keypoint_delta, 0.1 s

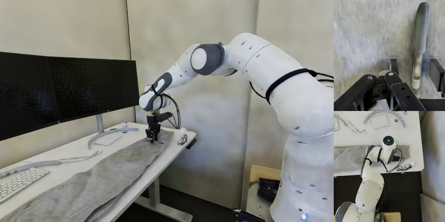R -93 410 960, 0 100 -1, -48 0 -88, 42. Camera 447, -1 23 97, 100 3 0

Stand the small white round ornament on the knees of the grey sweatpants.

R507450503503501503498500495
